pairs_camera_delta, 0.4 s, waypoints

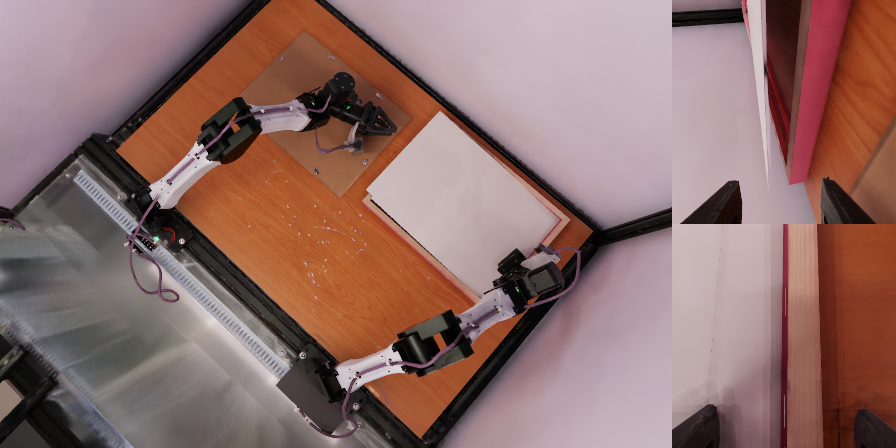R 488 101 1339, 42 -30 86, 72 69 -11, 58. L 143 -249 1379, 91 36 18, -21 5 98, 33. Camera 1357, 0 -19 -98

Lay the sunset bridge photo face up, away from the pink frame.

R: position x=-6 y=-15 z=-2 rotation rx=+1.2 ry=-0.2 rz=-0.6 grip=+28 | L: grip=+1
